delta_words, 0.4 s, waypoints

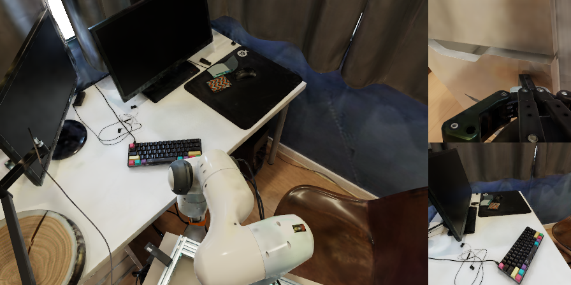R -337 1327 305, -94 34 2, 13 32 94, 0. Camera 1044, -1 81 59, 100 1 0

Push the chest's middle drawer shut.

R left 19 up 3 away 18 cw 5 close 1
